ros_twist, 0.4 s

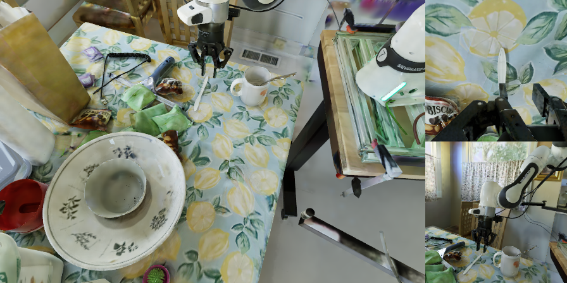R 538 0 56, 0 23 -97, -97 22 5, 36. Camera 498 535 621, 2 -45 -89, -100 -7 1

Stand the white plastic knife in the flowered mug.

twist: {linear: {x: -0.002, y: -0.005, z: -0.023}, angular: {x: 0.00, y: 0.00, z: 0.03}}
gripper: {position: 0.036}
